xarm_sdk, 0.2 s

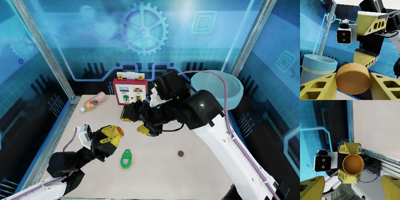R 230 7 407, 10 80 -60, -3 -60 -80, 67. L 219 63 366, 37 -81 45, -92 -26 29, 38. Camera -42 -63 807, 69 3 -72, 2 -100 -1
right.set_servo_cartesian([229.5, 7.0, 407.4, -126.6, -2.2, -5.5])
right.set_gripper_position(615)
left.set_servo_cartesian([219.1, 63.3, 366.0, 33.1, -57.4, 77.1])
left.set_gripper_position(350)

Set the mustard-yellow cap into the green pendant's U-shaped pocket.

right.set_servo_cartesian([223.3, 16.7, 398.6, -128.4, 1.5, -5.4])
left.set_servo_cartesian([219.1, 63.5, 368.2, 32.0, -57.3, 78.1])
left.set_gripper_position(0)
